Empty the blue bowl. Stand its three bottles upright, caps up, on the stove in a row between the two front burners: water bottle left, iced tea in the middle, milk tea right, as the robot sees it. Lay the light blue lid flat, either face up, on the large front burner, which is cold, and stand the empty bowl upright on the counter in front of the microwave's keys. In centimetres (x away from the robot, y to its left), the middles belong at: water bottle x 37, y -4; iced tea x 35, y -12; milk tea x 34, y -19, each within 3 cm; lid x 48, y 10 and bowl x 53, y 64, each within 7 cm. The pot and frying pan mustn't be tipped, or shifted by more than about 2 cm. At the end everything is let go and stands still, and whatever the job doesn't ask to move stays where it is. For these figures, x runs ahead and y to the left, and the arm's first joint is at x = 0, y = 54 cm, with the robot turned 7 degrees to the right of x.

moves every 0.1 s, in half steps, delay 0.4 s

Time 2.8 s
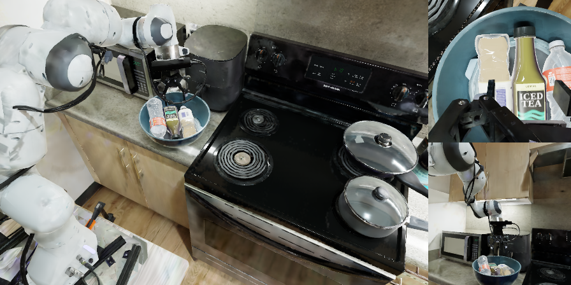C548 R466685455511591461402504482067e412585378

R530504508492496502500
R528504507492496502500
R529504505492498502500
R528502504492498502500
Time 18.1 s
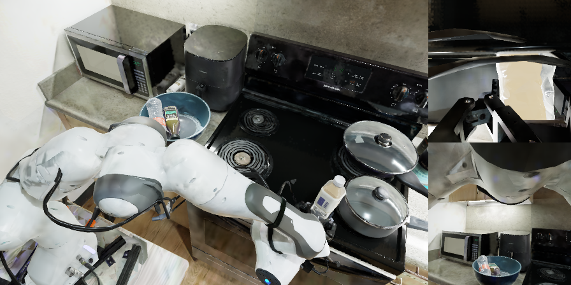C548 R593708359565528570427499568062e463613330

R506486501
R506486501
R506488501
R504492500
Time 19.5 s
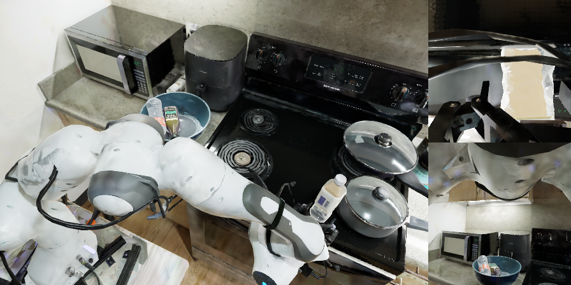C548 R591706354566529569428500569078e460609330

R387446537501478519500
R388452544500476521500
R388458551499476522500
R389462554497476521500
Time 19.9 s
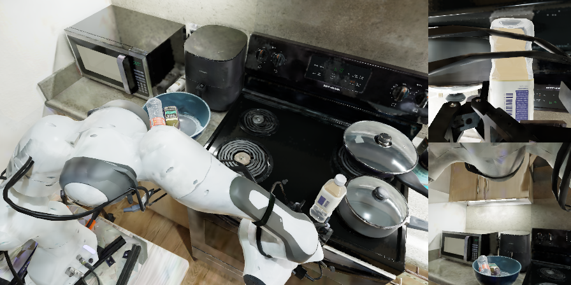C548 R582697352564531571426500567078e454599329

R391466555496476523500
R391468555494476522500
R393470554494476522500
R393472554493476521500
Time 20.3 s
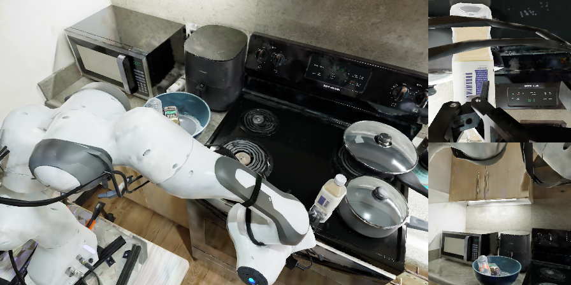C548 R569690358554537576420495559078e446590330

R393474554494478519500
R393476554492478518500
R393476554490478517500
R393478554490478517500
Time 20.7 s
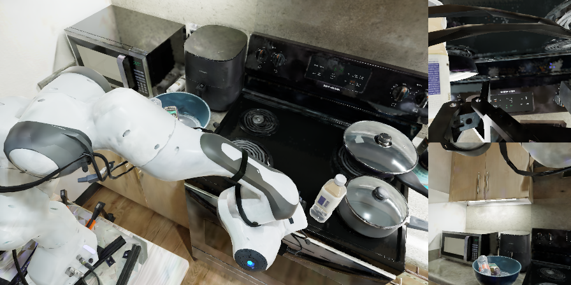C548 R558686366542544579414491550078e438584333

R396478554488478516500
R398480555487480515500
R398482555485480514500
R400484554483482513500
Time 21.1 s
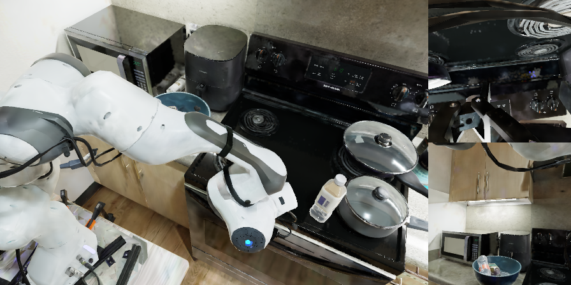C548 R546682375530550581410488541078e431579335

R401486552482482511500
R402488550481484510500
R402488550481484510500
R403490549480484507500
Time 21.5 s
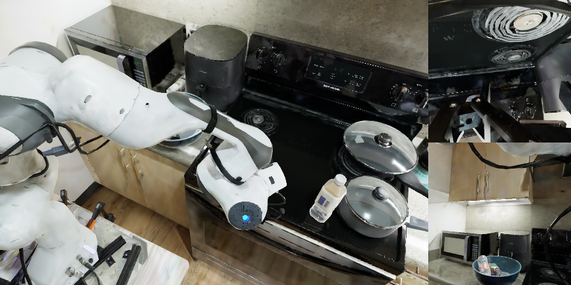C548 R534679384519556581406485532078e424575337

R405490550481484505500
R406492548479484504500
R406494548479486504500
R407494546480486503500
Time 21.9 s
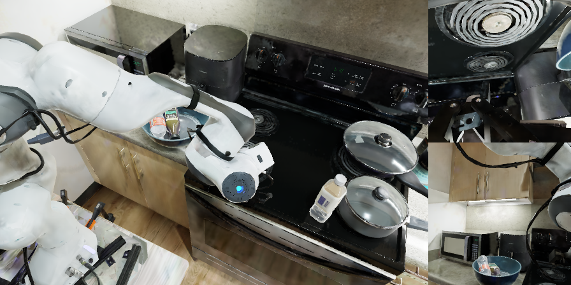C548 R522677394509562578404484524078e416572338

R407496546479486500495
R408496544479486500495
R408498544479486497500
R411498544479486497500
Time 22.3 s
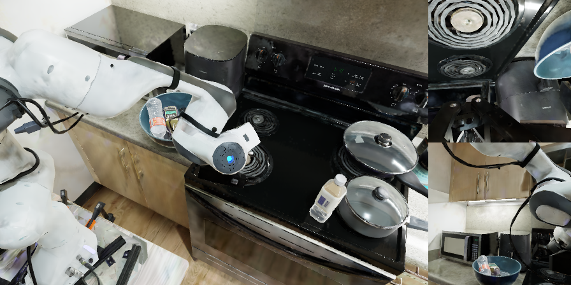C548 R511676403502568573402485517078e408570339

R411498544480488495500
R414500543480488495500
R414502543481488494500
R414502543482488492500
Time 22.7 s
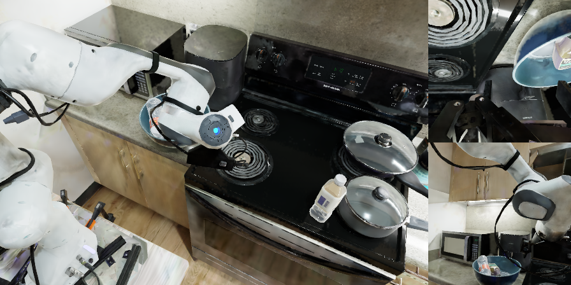C548 R499675412497574567401488509073e401569340

R415504541482488492500
R416506539483488490500
R416508539483488490500
R417508540484488488500
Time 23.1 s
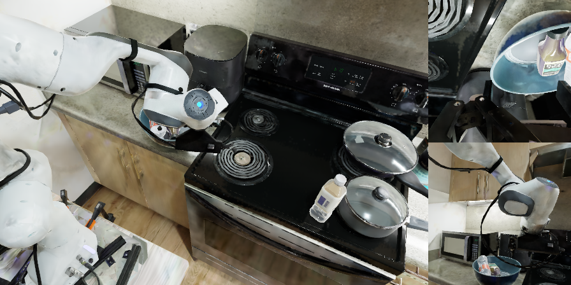C548 R487674422495579561400492502073e395568340

R418510539485488487500
R420512540485490487500
R421516538486490485500
R421518538486490485500
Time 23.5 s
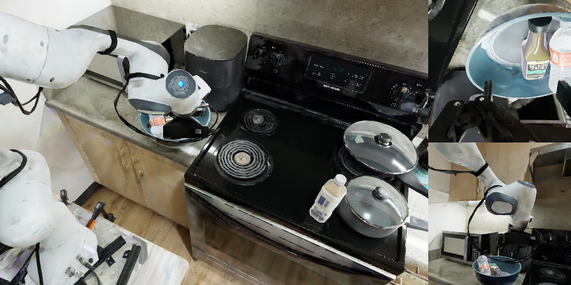C548 R476675431495583555400497495073e389568340

R422520536487490486500
R422522536488490484500
R429526531489492487500
R437526526492494491500
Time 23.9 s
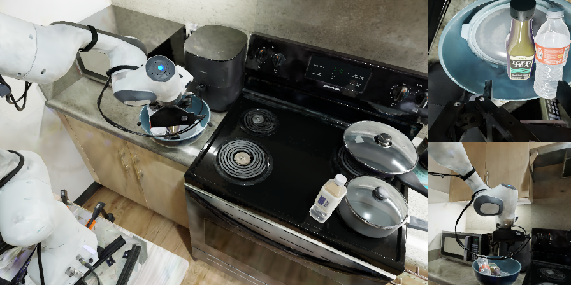C548 R464676440497586551401504488073e385568340

R448526519492496493500
R468520507494498494500
R476520505495500497500
R481522505
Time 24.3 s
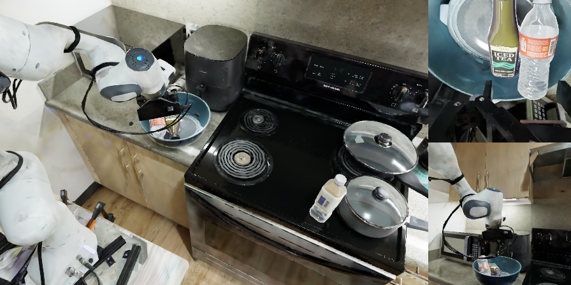C548 R453679447500588547402510482073e383568341

R480522507
R480522507496500500500
R480522507
R482520508
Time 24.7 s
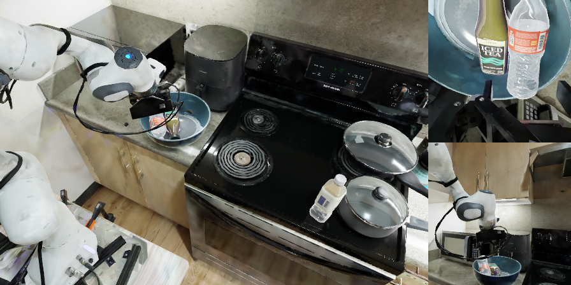C548 R447680450502588547403513479073e382568341

R483520506
R483520506496502500500
R486518504
R490516501
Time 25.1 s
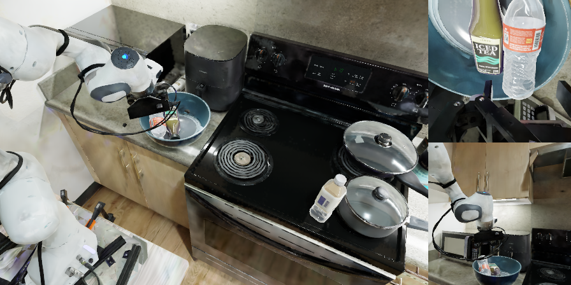C548 R444682452502589546403514479073e382568342

R494512499
R498512496
R499510497
R499506497
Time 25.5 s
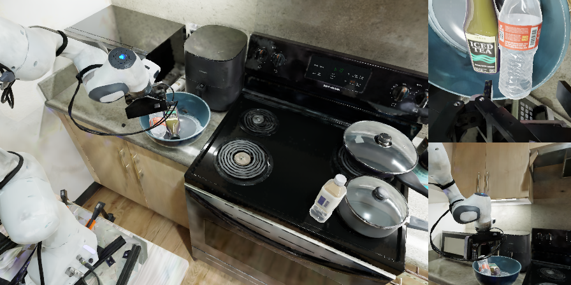C548 R442683453503589546403514479073e383568343

hold
hold
hold
hold
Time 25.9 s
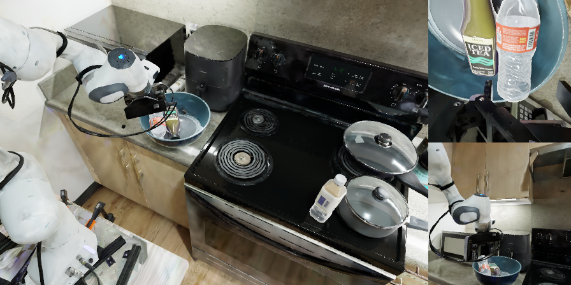C548 R442684453503589545403513479073e383568343

R503520511503500499495
R504542521504500500495
R503564531
R502576538505496503500
R501580547507496504500
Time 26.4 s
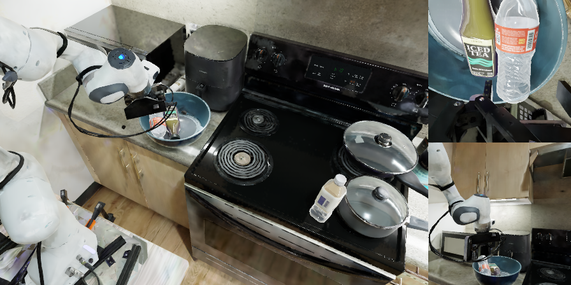C548 R442685453503589545403513479072e384568344

R503578552507496504500
R504566553505496503500
R505554549505496503500
R503540543
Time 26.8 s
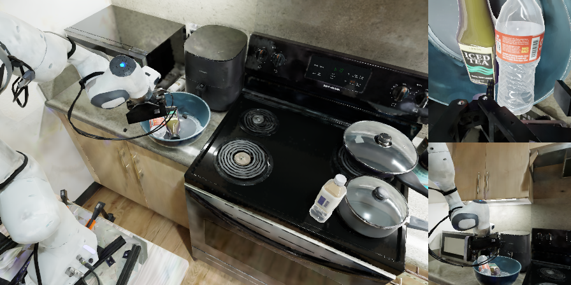C548 R442692455504589545403515480068e390569349

R504530537
R503522531
R501516526
R502510522
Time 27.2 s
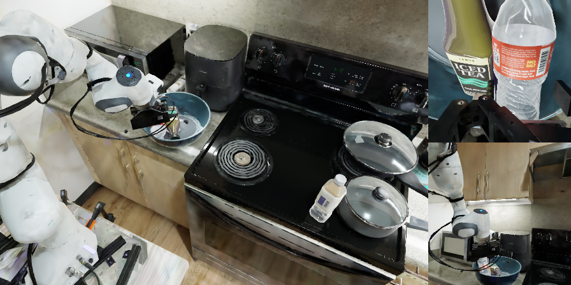C548 R442702459503589546403514480068e400572357

R502506517
R503504515503498499460
R502502513503498499460
R500500512503498499460
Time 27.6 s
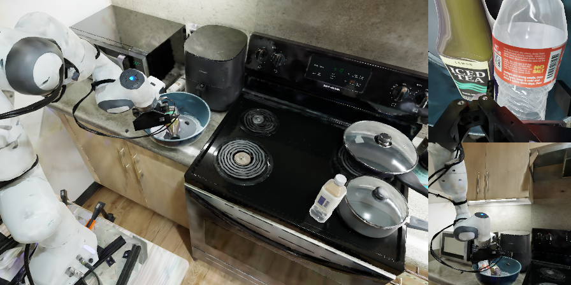C548 R442706462502588547403513480068e404574361

R500500512502498501460
R500500512502498501460
R500500512502498501460
R501500510502498501460
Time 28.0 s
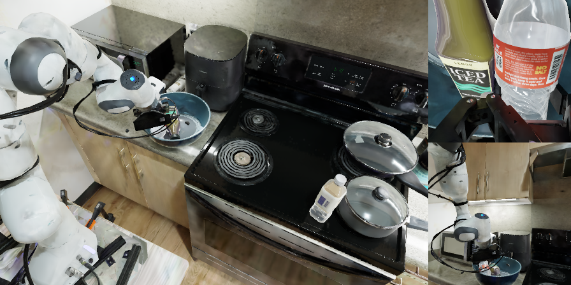C548 R443706462503588547403513480053e405574362

R500500509
R499500506
hold
hold
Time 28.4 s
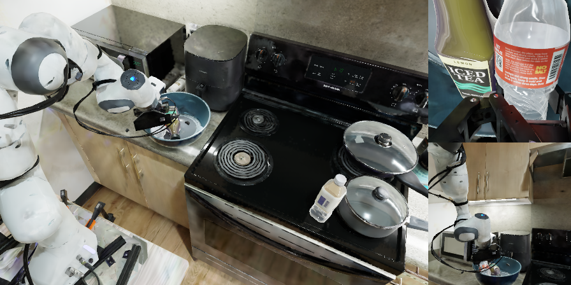C548 R443706463503588547403514480050e405574362

R497488498
R497478498
R497454498496500500490
R496432495492500498490
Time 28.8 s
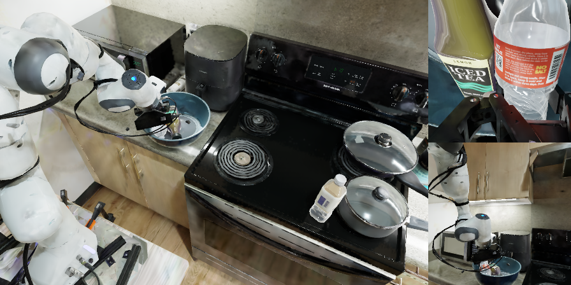C548 R443706464502588548403514480050e406575363

R496420491483500497490
R496430479481502496490
R500432468471504495490
R508444458461506492490
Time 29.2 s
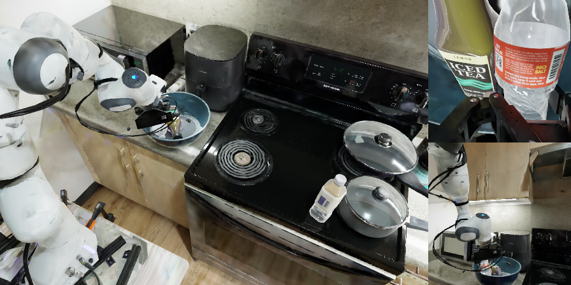C548 R444705465502588547403514479050e405574362

R518450455453508489490
R526456455450510488490
R529460457448510487490
R525474464460510489490
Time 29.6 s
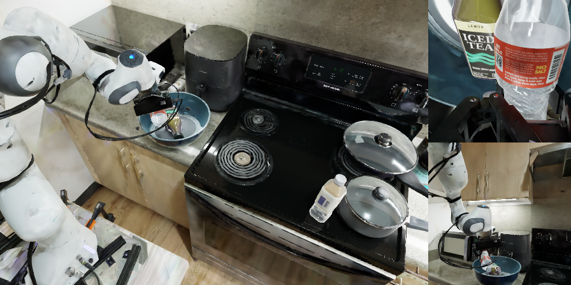C548 R443695467503592539404515474050e401572357

R520484472475508491490
R517498478485508494490
R513506477489508496490
R513508477490508497490
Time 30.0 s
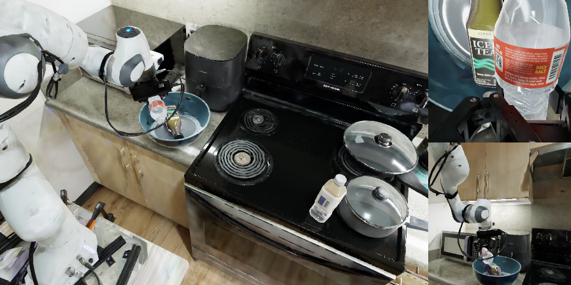C548 R445689463508598518405513471050e399571355

R512506479493508496490
R510502483495506497490
R507500488497504498490
R504500493
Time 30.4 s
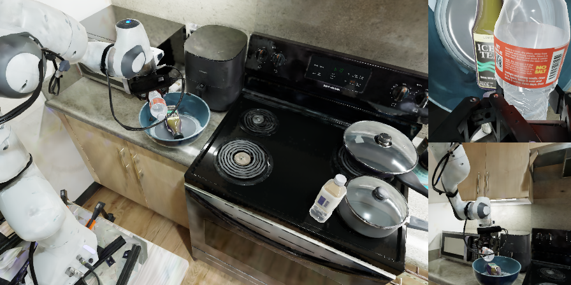C548 R446687463510599512405513471050e400571356

R503498495
R502498497
hold
hold
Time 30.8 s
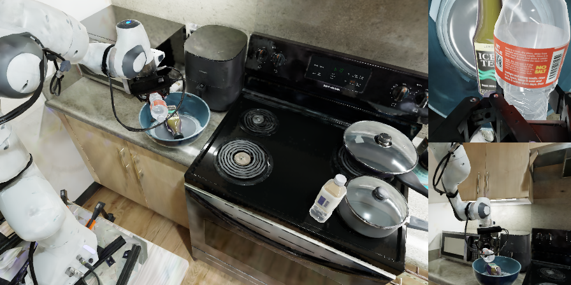C548 R447688461511599509405513473050e400571356

hold
hold
hold
hold
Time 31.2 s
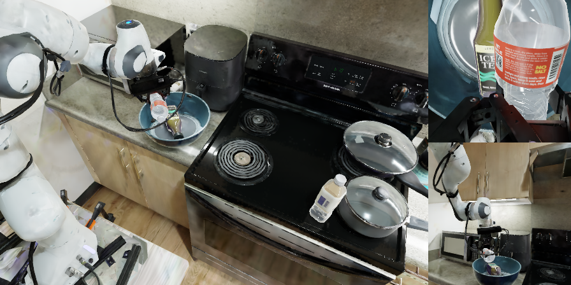C548 R447688460511599509405513474050e400571356

hold
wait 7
R522490482494496494490
R546480468485494489490
R567472455481492485490
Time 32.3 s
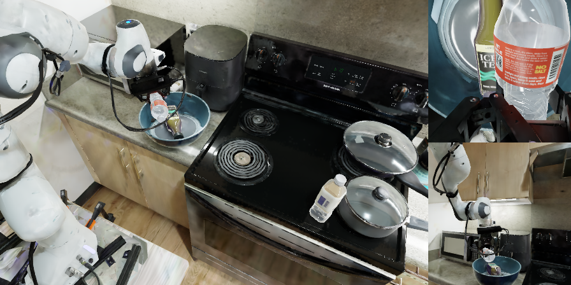C548 R447688460512599509405514473050e400571355

R578466452478490483490
R583468451478490483490
R582472452478490483490
R582478452477490484490
R580482451475490483490
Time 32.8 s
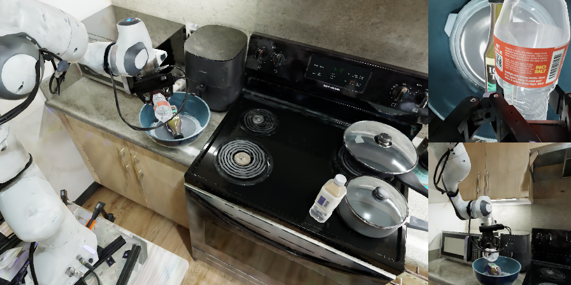C548 R453686455516599503406517470050e399571354

R580484451475488483490
R581486454475488483490
R581490454475488483490
R582494457475488483490
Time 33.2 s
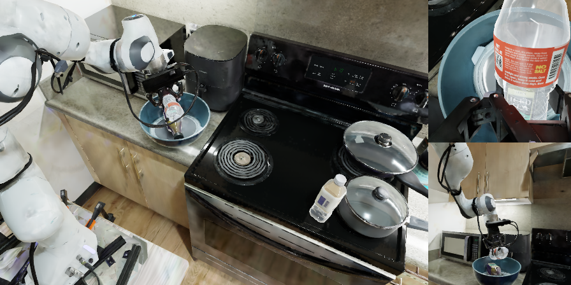C548 R465681446526596492409521463050e400571353

R582498457474488485490
R583502460474488485490
R584506461473488487490
R584508461473488487490
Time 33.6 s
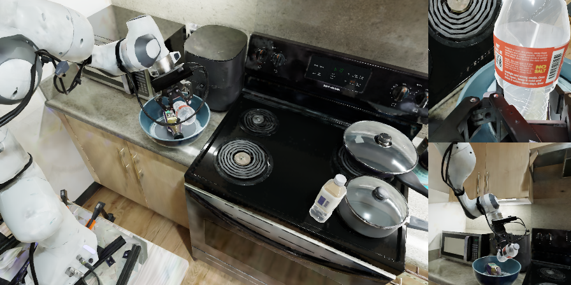C548 R477678436536591481414524456050e401571353

R584512461473488487490
R585512463473488487490
R583514462473488487490
R583516462471488486490
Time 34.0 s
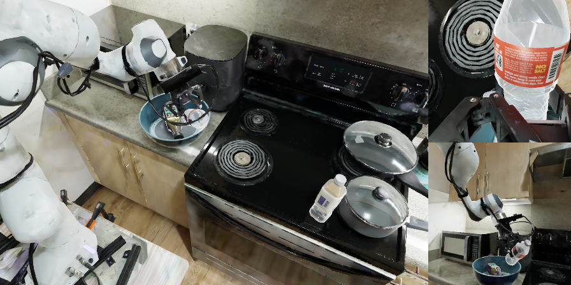C548 R488676427545584470418525448050e402571353

R583518462471488486490
R585520463471488486490
R585524463471486486490
R585526463471486486490
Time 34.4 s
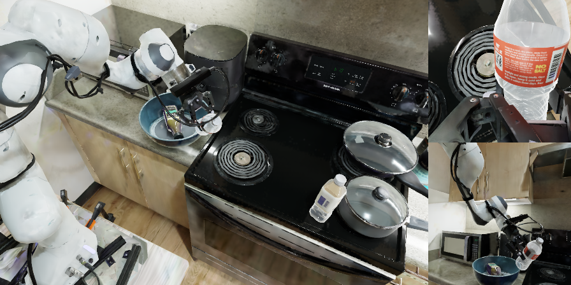C548 R500676418554575461423524441050e406572354

R583528462471486486490
R581532463473486487490
R581534463473486487490
R581536463473488487490
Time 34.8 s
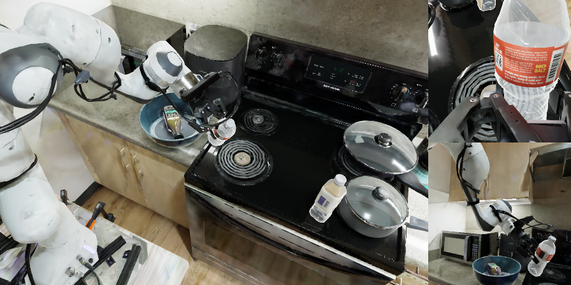C548 R512676409562563454429521433050e410573356

R579540462472488484490
R579544462472486484490
R580550465474486485490
R580554465474486485490
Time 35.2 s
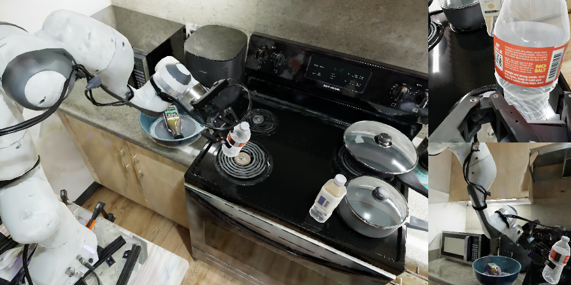C548 R523677400570550449435515425050e415575358

R579558467477486487490
R578562468481488489490
R577570470488490493490
R572574474493494496490
